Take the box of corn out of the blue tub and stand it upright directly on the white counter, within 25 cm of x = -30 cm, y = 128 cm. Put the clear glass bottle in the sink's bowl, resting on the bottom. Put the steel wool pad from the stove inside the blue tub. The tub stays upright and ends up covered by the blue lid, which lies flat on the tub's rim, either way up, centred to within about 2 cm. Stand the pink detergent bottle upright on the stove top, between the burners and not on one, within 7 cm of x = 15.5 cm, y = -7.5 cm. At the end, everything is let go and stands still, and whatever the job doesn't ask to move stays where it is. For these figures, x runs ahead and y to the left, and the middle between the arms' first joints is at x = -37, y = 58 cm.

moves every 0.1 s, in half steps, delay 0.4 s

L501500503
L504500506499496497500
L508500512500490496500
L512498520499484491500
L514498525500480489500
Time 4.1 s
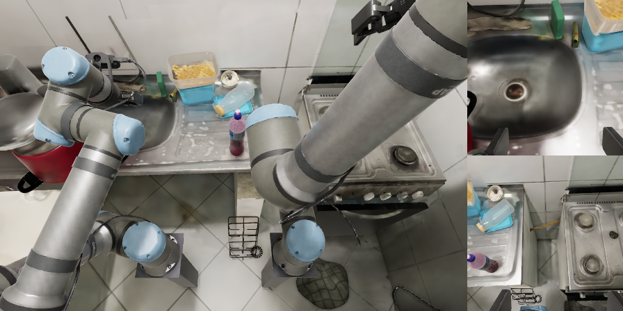C558 R571576366501588548600500499088 L412651394498587549600502502088

L519496533499476487500
L524496537499472485500
L528498545499468485500
L529500548498466482500
L534502552498462482500
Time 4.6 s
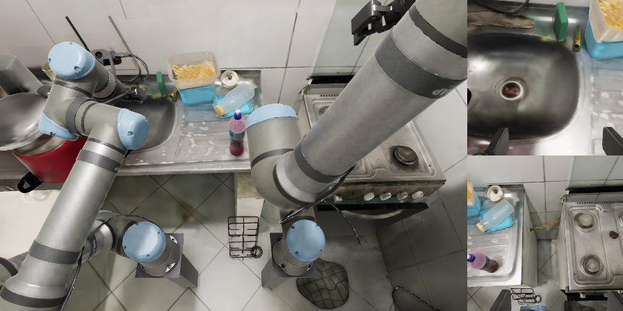C558 R571576366501588548600500499088 L414651398497588548599496512088

L537504553497460480500
L542506557499456480500
L544508558498456478500
L548510559500454478500
L548512559498452478500
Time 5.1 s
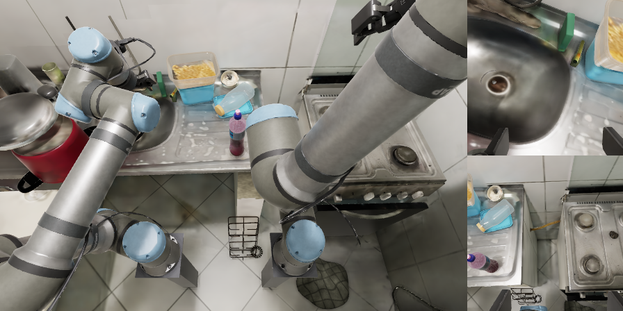C558 R571576366501588548600500499088 L421651408497589546591484538088

L550514560497452480500
L551518561497452480500
L555520558499452480500
L555522558499452480500
L554522555499452480500
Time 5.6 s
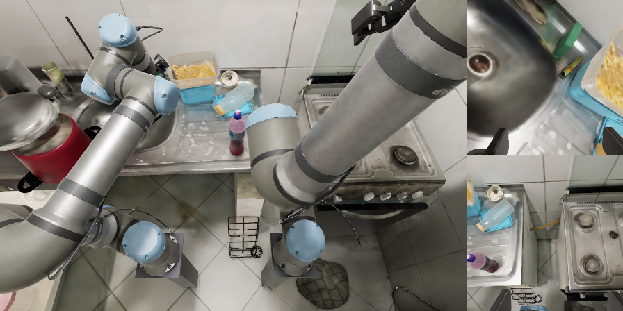C558 R571576366501588548600500499088 L431654421496590543567471568088

L552524553498454482500
L552526548500456483500
L551526546499458485500
L548526542499462485500
L546524537499464487500
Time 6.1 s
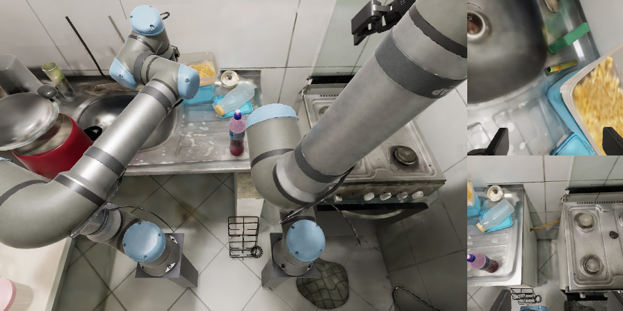C558 R571576366501588548600500499088 L444659434494592539531464588088

L541524533500468489500
L538520530499472491500
L531518525501476492500
L524514520500480494500
L518510514500486496500
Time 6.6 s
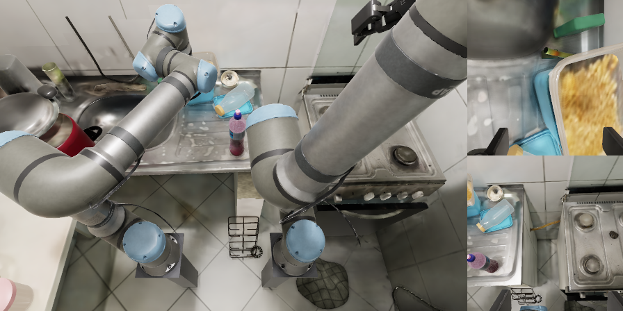C558 R571576366501588548600500499088 L454665443493593537501463593088

L511506511499492497500
L505502504
hold
hold
hold
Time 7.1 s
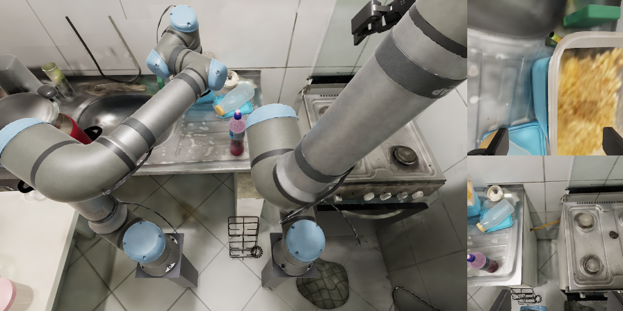C558 R571576366501588548600500499088 L461669448492593535481464591088

hold
L502510507500500500460
L500520511500500500460
L499530514500500500461
L497532514500500500477
L499532514500500500492
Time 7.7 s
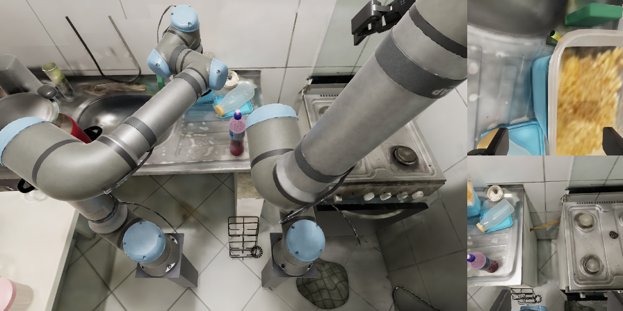C558 R571576366501588548600500499088 L461670449492593535480464591087

L497530514
L498532512500500500493
L496532511500500500493
L498522506499500502460
L497510503499500502460
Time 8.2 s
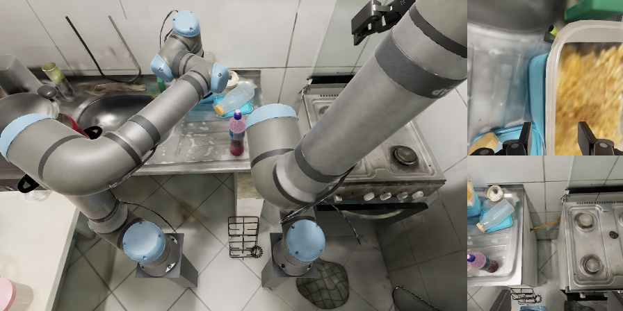C558 R571576366501588548600500499088 L461675452492593535480464591047

L498504499499500502462
L500502500500500500478
L500502500500500500493
L498502499
L498502499
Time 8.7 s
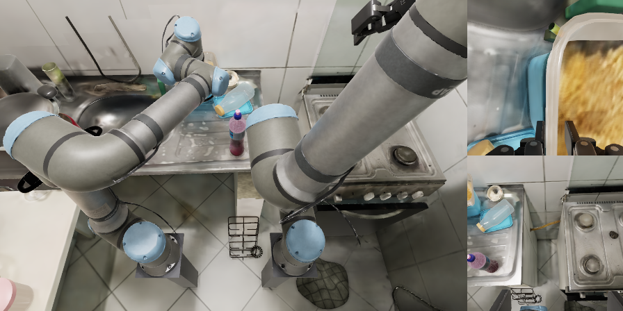C558 R571576366501588548600500499088 L461680453492593535480464591015

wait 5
L498488499
L498476499
L500466500
L501460503
L499460502
L499460502
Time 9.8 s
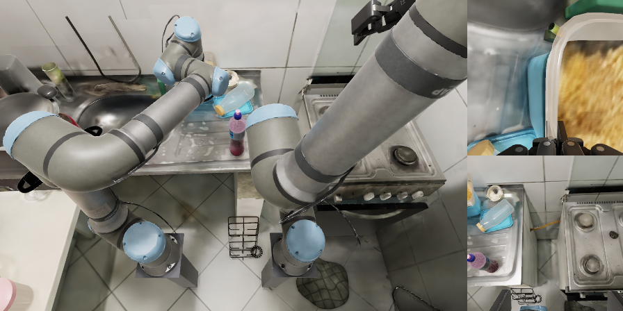C558 R571576366501588548600500499088 L461679453492593535480464591004

L500460500
L500466500
L500466500
L499464502
L501458503
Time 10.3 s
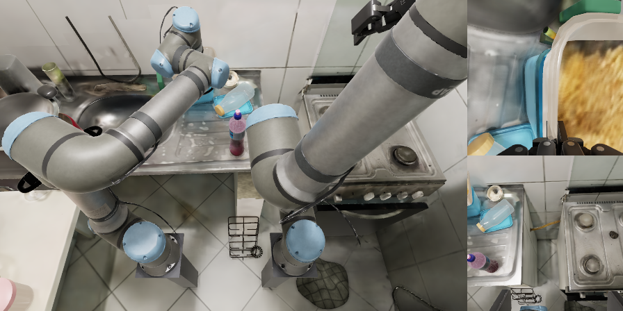C558 R571576366501588548600500499088 L461672453492594534480465591004

L500460500
L500460500
L500460500
L501458503
L500468500
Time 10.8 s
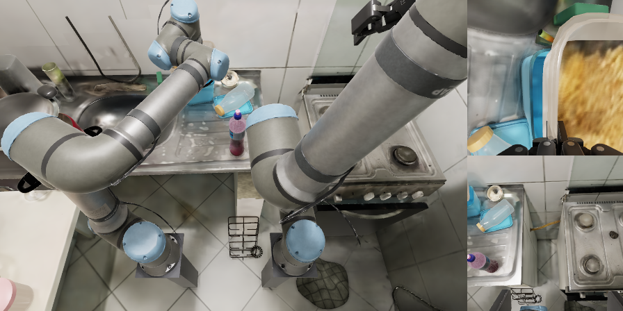C558 R571576366501588548600500499088 L461666453492593535480465591004

L499480502
L500492500
L501492503
L502496501
L500496500
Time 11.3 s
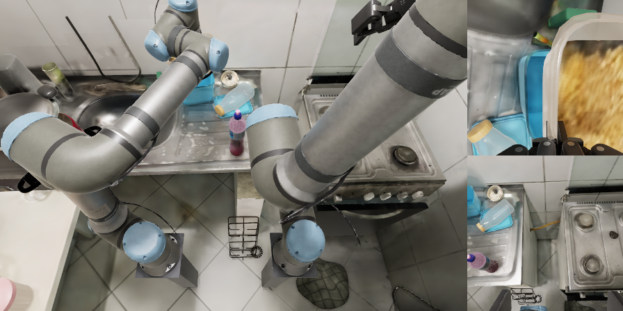C558 R571576366501588548600500499088 L461658453492593535480464591004

L500496500
L500496500
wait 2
L493494502
L471490502498500499497
L440480500496502500497
L405470497493502502497
L374460492492504503497
L348452482492504503497
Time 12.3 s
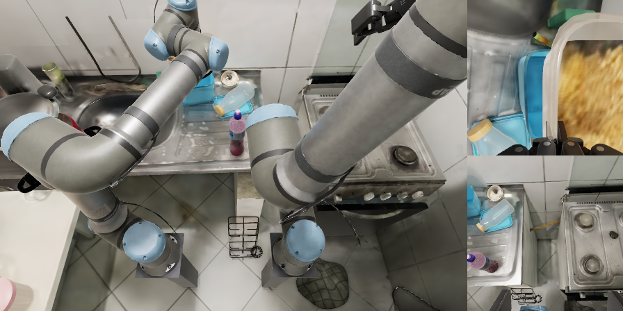C558 R571576366501588548600500499088 L460657454492593535480464591004

L326444467490506503497
L311434452491506501497
L297428432489508500497
L293424409490508498497
L294422385490508498497
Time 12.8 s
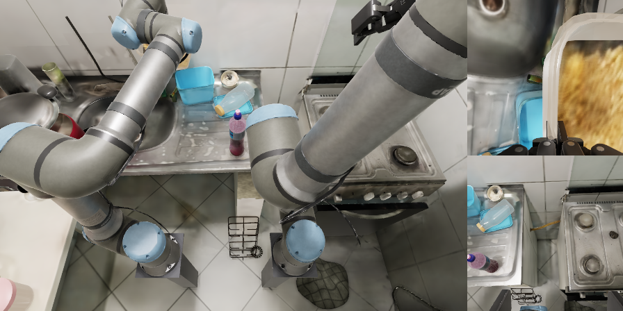C558 R571576366501588548600500499088 L434649452491595530483469593004

L300418364493508497497
L311416340495508496497
L331414322498508495497
L354416308498508493497
L377416298500508494497
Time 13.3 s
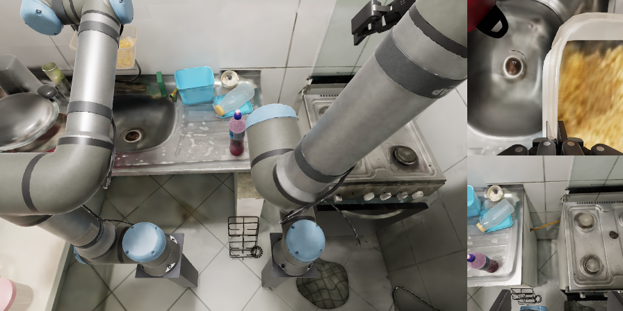C558 R571576366501588548600500499088 L387632432493597523488476596004

L405420293505508493497
L432422293506508496497
L457426301508508497497
L479432312510506497497
L498438328511506498497
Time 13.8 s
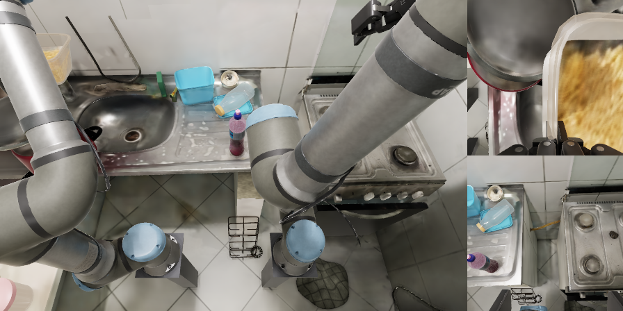C558 R571576366501588548600500499088 L352613390499598522493478597004

L515444345511506500497
L525450364510504502497
L532458386508504501497
L534464408507502503497
L529472430506502502497
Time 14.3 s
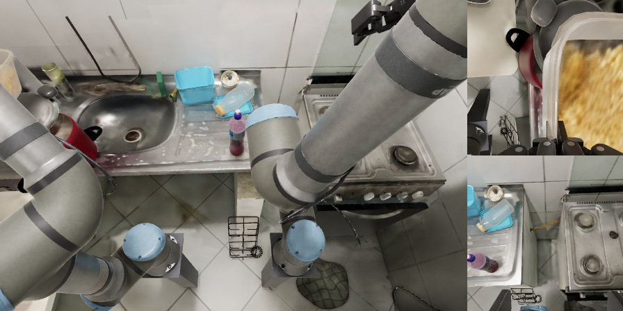C558 R571576366501588548600500499088 L344596346502596529498471596004

L523480451506502502497
L516488470
L507496488
hold
hold
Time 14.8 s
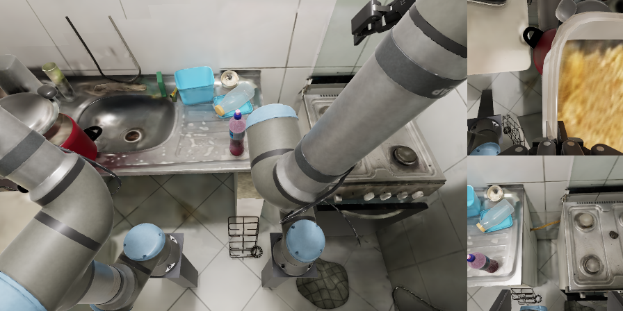C558 R571576366501588548600500499088 L351587323501594535501465594004

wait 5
L495504502
L481516505
L458536507
L436558509500498500497
L419580509
L409602507499498497497
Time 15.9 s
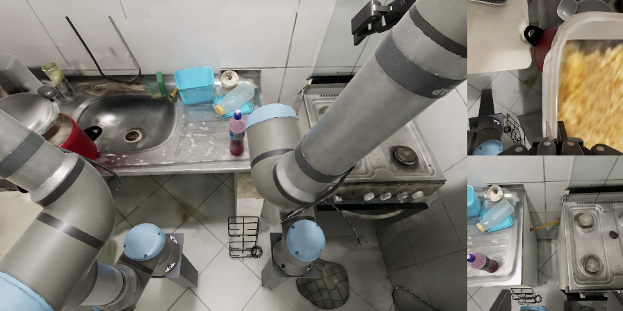C558 R571576366501588548600500499088 L352586320501593536502464593004

L403624501
L403644496499498497497
L408664488
L417680481501496498497
L434692472
